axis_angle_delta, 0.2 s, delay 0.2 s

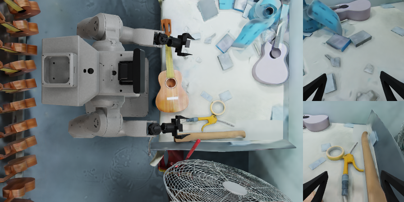R 416 -268 181, 94 4 -33, 5 -100 4, 89. L 446 206 143, 89 -13 -45, -18 -98 -8, 89. Camera 185 -120 1992, 1 0 -100, 100 0 1

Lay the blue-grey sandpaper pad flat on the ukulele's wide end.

right position: -6.7 -1.0 0.5; rotation: 0.03 0.04 1.00 8.5; gripper: 8.9
left position: 2.0 -3.7 -0.1; rotation: 0.54 0.23 -0.81 18.3
